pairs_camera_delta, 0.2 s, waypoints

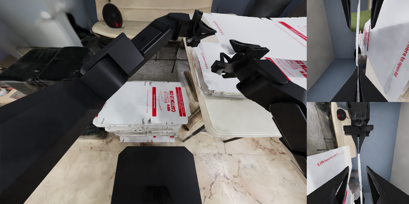R 260 -186 340, -17 -86 48, 9 -50 -86, 43. L 236 -277 385, 99 10 3, -8 50 86, 1. Base. Camera 409, 1 -50 -87

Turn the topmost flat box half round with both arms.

R: position x=-1 y=+3 z=+0 rotation rx=-0.1 ry=-0.1 rz=-0.1 grip=-43 | L: position x=+0 y=+0 z=+0 rotation rx=-0.1 ry=+0.0 rz=+0.0 grip=-1 | base forward=+0 left=+0 turn_left=+0.0
